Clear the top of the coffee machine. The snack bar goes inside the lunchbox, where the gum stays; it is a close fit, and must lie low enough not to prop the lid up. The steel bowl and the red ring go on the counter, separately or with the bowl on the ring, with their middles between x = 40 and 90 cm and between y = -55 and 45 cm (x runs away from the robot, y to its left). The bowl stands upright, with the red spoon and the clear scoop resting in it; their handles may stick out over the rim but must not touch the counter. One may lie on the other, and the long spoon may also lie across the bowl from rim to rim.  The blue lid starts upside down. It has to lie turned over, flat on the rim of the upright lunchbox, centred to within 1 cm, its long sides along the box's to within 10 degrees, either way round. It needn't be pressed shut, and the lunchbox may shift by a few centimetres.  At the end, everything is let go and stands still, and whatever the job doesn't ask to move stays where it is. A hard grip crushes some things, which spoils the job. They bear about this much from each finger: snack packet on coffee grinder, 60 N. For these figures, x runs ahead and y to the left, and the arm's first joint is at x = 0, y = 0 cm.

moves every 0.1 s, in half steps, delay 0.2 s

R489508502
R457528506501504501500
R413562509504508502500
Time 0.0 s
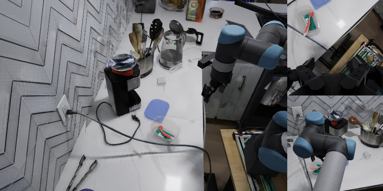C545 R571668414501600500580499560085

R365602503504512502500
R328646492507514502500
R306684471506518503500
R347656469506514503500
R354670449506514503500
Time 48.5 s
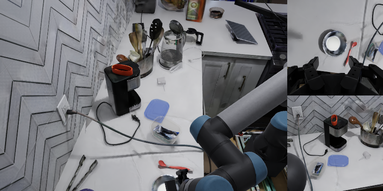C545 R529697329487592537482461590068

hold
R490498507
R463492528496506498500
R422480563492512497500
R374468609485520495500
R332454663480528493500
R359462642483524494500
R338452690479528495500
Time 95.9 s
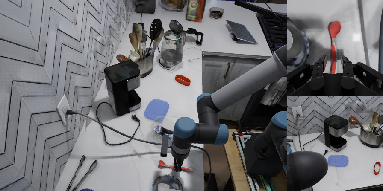C545 R536737374500600500517500599034

R500508500
R500508500
R500508500
R500508500
R500508500
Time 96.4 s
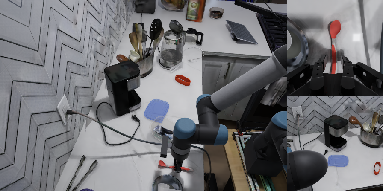C545 R536739374500600500517500599034

R500508500
R500508500
R500510500
R500508500
R500506500
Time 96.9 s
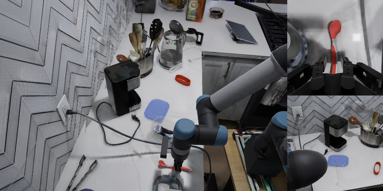C545 R536740374500600500517500599034

hold
hold
hold
hold
hold
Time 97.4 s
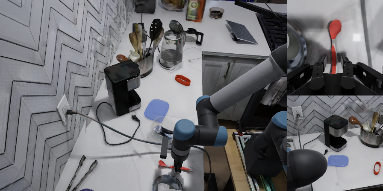C545 R536741374500600500517500599034

R500498500500502500466
R500498500500500500466
R500498500500500500466
hold
R500498500500500500477
R500498500500500500488
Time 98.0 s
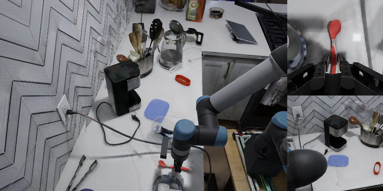C545 R536741374500600500517500598018

R500498500500500500488
R500498500500500500488
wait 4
R495476494
R492450488
R478428464500498500490
R467414440500494500490
R454410417500492500490
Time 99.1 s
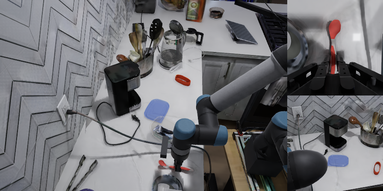C545 R536738373500600500517500598012

R447410403500490500490
R447418400500490500490
R449424406500492500490
R462446429500494500490
R475466452
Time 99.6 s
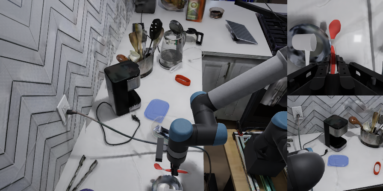C545 R529725362500600500514500599012

R486484472
R494494484
R498500491
R499502496
hold
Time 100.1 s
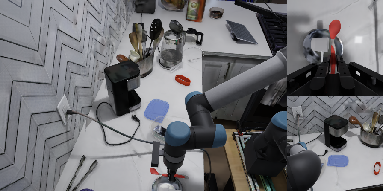C545 R525719355500600500512500599012

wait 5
R501512501
R501526501
R501536501
R500544500
R500548500
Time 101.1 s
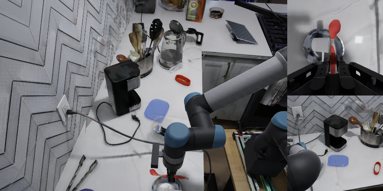C545 R525721354500600500512500599012

R500550500
R500550500
R501546501
R503536500
R503526500
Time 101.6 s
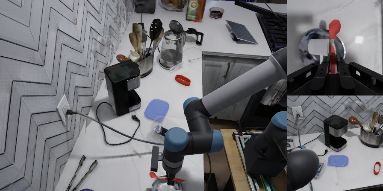C545 R525728354500600500512500599012

R503518500
R503512500
R503508500500500500514
R500506500500500500508
R500504500500500500508
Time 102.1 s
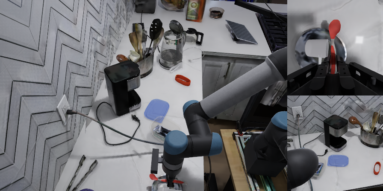C545 R525731354500600500512500599012

R500504500500500500508
hold
hold
hold
hold
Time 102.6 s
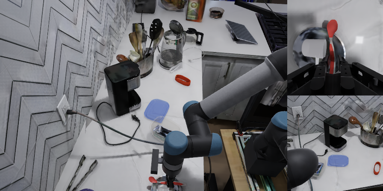C545 R525732354500600500512500599020

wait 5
R500464500
R500430500
R499398525501502504540
R498374551502506511540
R496370588505510517540
R496374614507514523540
R495380634509518527529
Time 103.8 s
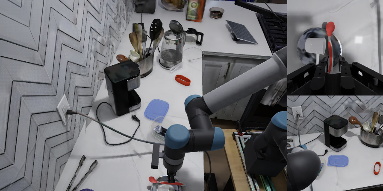C545 R525723357499600500512500599026

R497384646510520529514
R499412615507516523500
R499414617507516523500
R498414620507516526500
R499406633509518527500
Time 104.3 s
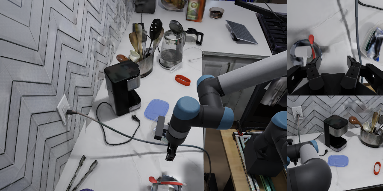C545 R524706375487599505521498598060

R499398644510518529500
R500398643510518529500
R499402639509518527500
R501426602508514520500
R501448569505510514500
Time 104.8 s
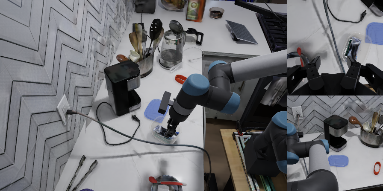C545 R524692395474596510530498595060

R501470537502506509500
R501482518
R500490508
R501494504
R501496501
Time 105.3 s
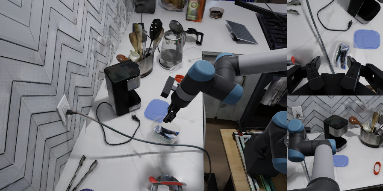C545 R524685405468594514535498594060

hold
hold
hold
hold
hold
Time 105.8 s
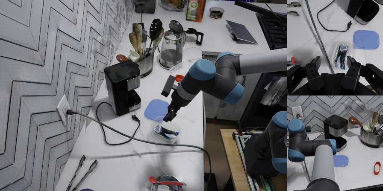C545 R524684406467593514535498594060

R495508507
R484528530500500503500
R471556567500502506500
R461590609500506508500
R459622651499508511500
R466646682502510514500
R482662703503512516500
R492628661504510513500
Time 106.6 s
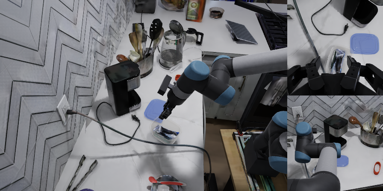C545 R520693417464592515537499593060

R509628662505510512500
R524624654505510512500
R534620650505510512500
R539610635507508510500
R536586605505506509500
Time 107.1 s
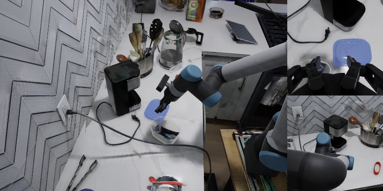C545 R518713443459589519542500591060

R528558569503504506500
R518536541
R510520520
R504512510
R503508506
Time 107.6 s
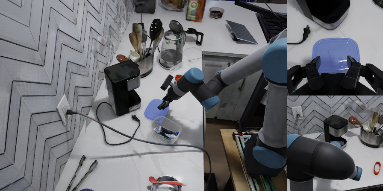C545 R523725458455587522545500590060

R501506501
R501504501
hold
hold
hold
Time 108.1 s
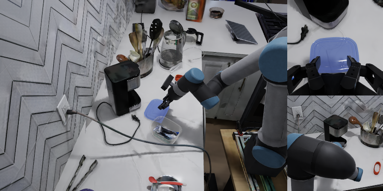C545 R523726459455587522545500589060

hold
R496506501
R490510504
R487516506
R481518509
R480520510
R478520512
R478520512503498500500
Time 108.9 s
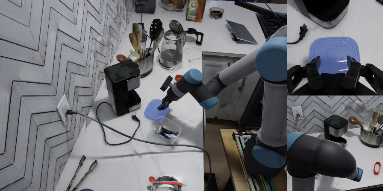C545 R522728459456587522545501589060

R478520512
R478520512
R478518512
R481514509
R481512509
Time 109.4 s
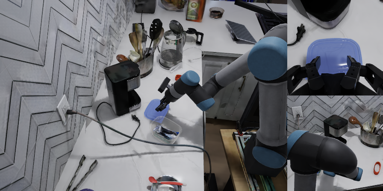C545 R520732460456587522544500590060

R483512508
R484510506
R487508506
R488508505
R490508507
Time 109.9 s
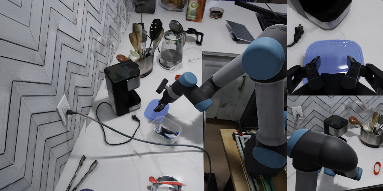C545 R518734461456587522544500590060

R490508507
R490506507
R491506505
R491506505
R493504504
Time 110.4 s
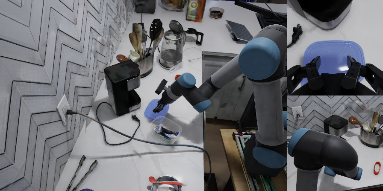C545 R517736462456587522544500590060

R494504503
R494504503
R494504503
R494504503
R494504503
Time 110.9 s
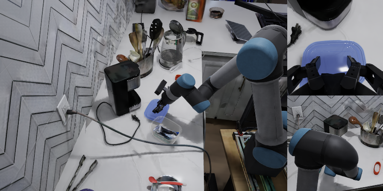C545 R516737462456587522544500590060

R494504503
R494504503
R496504501
R496504501
R496504501
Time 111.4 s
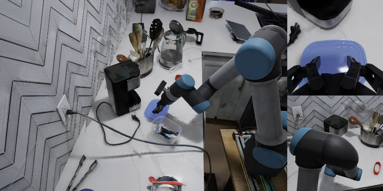C545 R516739462456587522544500590060

R497502503
R497500503
hold
hold
hold
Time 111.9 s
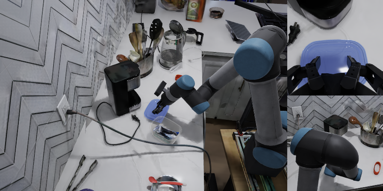C545 R516739462455587522544500590060

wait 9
R497502500
R497504500
R500504500
R500504500500498500500
R503504500
R506504500
R510504499500496500500
R516504499
R526504498499492499500
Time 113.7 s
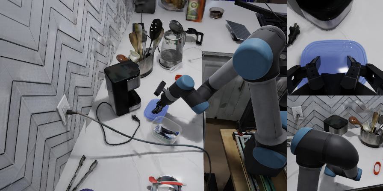C545 R515739463455586522543499590060

R534504499499490499500
R543504496499488499500
R548504497499486499500
R551504497499486499500
R543504496499488499500
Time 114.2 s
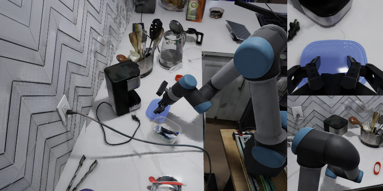C545 R518739463454586520540499592060

R545504497499488499500
R545504497499488499500
R550504495499486499500
R543504496499490499500
R544504495499488499500
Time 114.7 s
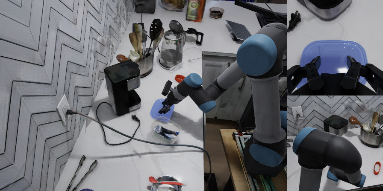C545 R524739463453586517534499594060

R545504497499488499500
R550504495499486499500
R541504495499490499500
R544504495499488499500
R544504495499488499500
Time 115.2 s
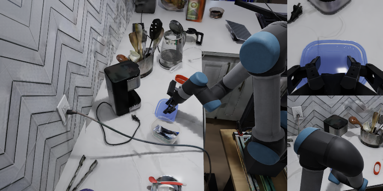C545 R530739463452586514527499596060

R548504494497486500500
R541504495497490500500
R543504494499488499500
R544504495499488499500
R548504494499488499500
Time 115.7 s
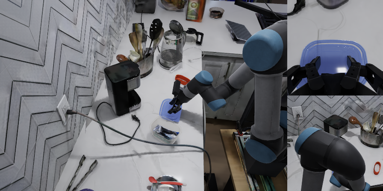C545 R536739463451586511521500598060

R541504495499490499500
R544504495499488499500
R544504495499488499500
R548504494499486499500
R541504495499490499500
